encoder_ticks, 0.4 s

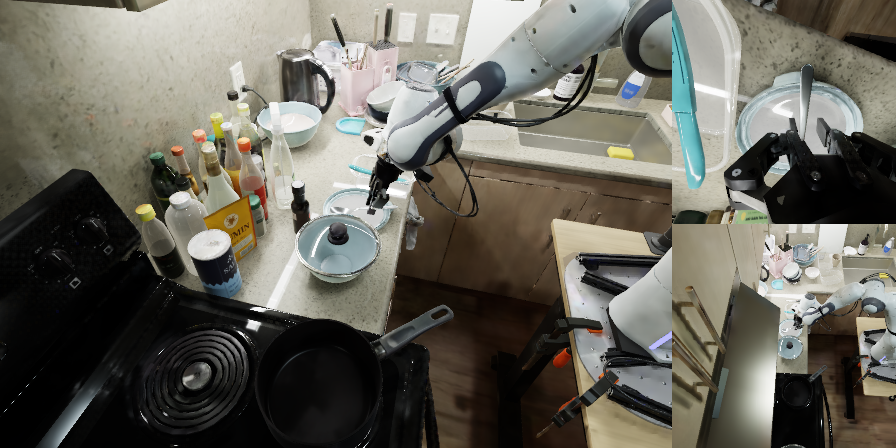R joints -16 32 1 -113 22 156 -52, 640 -163 29, 24 9 -97, -32 95 1, 32. Camera 511 591 686, 21 -69 -69, -96 -29 0
1868,2408,2057,761,2300,3824,1452,32

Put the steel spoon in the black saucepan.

1866,2419,2059,769,2301,3832,1447,29
